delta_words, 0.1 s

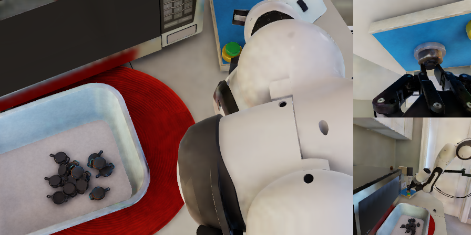R 178 891 692, 12 74 67, -98 1 17, 22. Camera 954, 0 88 47, 100 0 0

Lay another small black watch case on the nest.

R left 1 up 1 tipaway 0 close 8
